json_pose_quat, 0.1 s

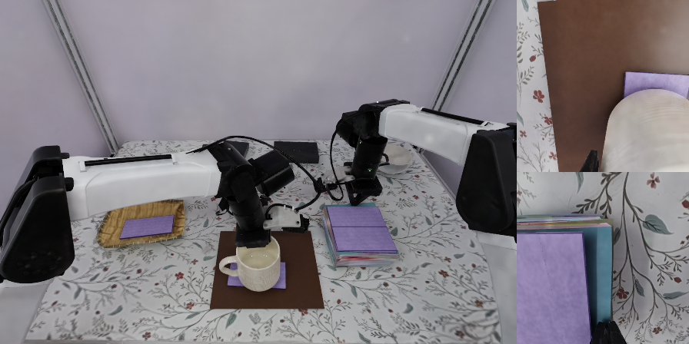R 408 -243 75, -1 0 -100, 100 3 -1, 0. L 279 -5 75, 13 -19 -97, -99 -2 -13, 11. Camera -81 -20 578, 77 4 -64, 4 -100 -1
{"right": {"position": [0.408, -0.243, 0.075], "rotation": [0.003, -0.698, -0.716, 0.006], "gripper": 0.000}, "left": {"position": [0.279, -0.005, 0.075], "rotation": [0.020, 0.705, -0.699, 0.115], "gripper": 0.011}}

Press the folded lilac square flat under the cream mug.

{"right": {"position": [0.408, -0.242, 0.077], "rotation": [0.003, -0.698, -0.717, 0.004]}, "left": {"position": [0.282, -0.005, 0.081], "rotation": [0.020, 0.707, -0.696, 0.125], "gripper": 0.000}}
